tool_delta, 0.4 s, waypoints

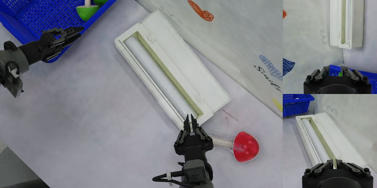R 128 938 93, 2 67 75, 96 -21 17, 9. L -162 886 306, 69 50 53, -39 87 -30, 31. Camera 1074, 0 99 16, 100 0 0

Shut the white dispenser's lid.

R473550490500507520498 L500500500500500500499
